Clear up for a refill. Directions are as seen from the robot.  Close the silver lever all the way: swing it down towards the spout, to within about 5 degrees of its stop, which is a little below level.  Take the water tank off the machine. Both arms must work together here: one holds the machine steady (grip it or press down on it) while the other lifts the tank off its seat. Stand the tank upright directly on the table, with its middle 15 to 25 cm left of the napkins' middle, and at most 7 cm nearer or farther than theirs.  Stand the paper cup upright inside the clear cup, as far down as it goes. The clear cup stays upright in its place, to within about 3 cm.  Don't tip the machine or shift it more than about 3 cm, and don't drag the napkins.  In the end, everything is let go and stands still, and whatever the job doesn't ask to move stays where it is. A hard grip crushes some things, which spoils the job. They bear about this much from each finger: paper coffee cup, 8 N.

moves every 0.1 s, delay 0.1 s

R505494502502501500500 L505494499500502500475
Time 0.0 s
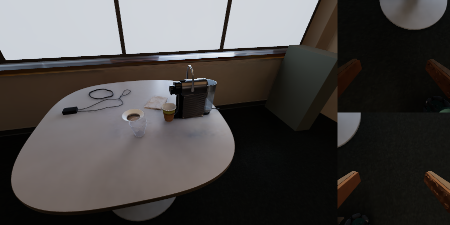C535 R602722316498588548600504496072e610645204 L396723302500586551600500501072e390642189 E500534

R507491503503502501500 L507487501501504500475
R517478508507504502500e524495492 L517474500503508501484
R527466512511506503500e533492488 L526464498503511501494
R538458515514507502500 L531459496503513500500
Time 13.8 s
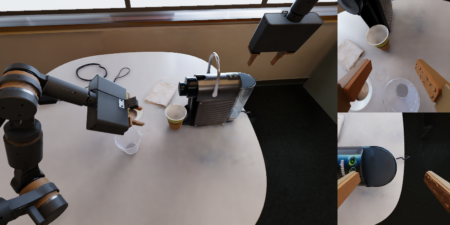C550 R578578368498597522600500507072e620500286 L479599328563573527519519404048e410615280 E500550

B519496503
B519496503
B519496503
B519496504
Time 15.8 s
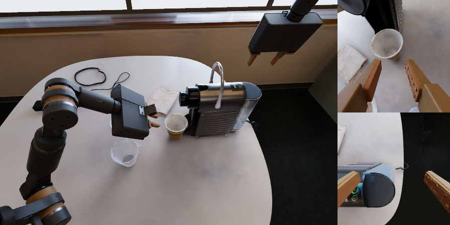C550 R578578368498597522600500507072e620500286 L496611330563572527520519404026e416619275 E500550

L532524502
L522516501
L513510499
L506504500
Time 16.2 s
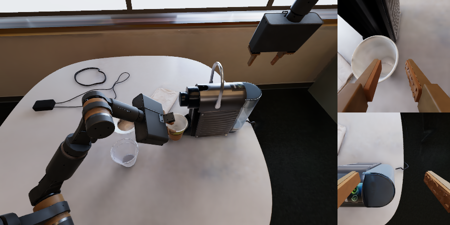C550 R578578368498597522600500507072e620500286 L506618330563573527519519404026e420620272 E500550

hold
hold
hold
L501503500
L502506501
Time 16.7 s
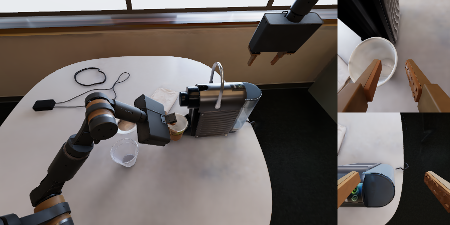C550 R578578368498597522600500507072e620500286 L506619330563573527519519404026e421621272 E500550

L504511502
L506516503
L507518503
L506518503
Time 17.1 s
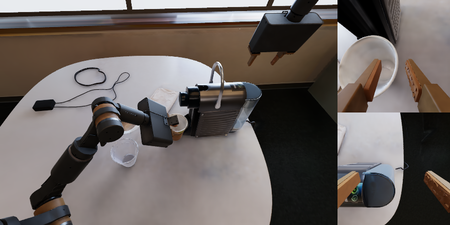C550 R578578368498597522600500507072e620500286 L509625331563572527519519404026e421622270 E500550

L504513502
L503508501
L502503500
L500501500
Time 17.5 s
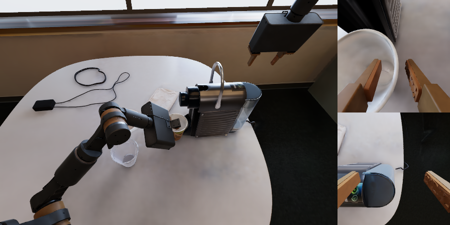C550 R578578368498597522600500507072e620500286 L510629332563573527519519404026e421623269 E500550

L500500500500500501482
L500500500500500501482
L500500500500500500491
hold
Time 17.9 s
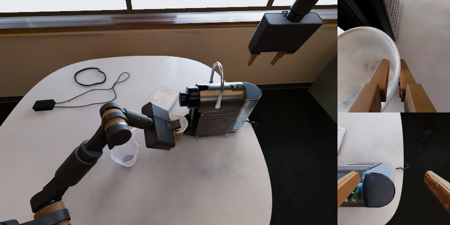C550 R578578368498597522600500507072e620500286 L510629332563573527519519404008e421623269 E500550

hold
hold
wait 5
L500500500501500500500
L499500501503500500500
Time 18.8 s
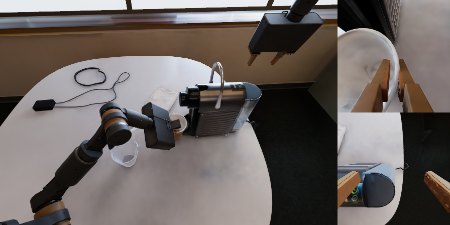C550 R578578368498597522600500507072e620500286 L510629332563573527519519404007e420623268 E500550

L497500501506500501500
L496500500508500502500
L495500499510500503500
L493500499513500503500
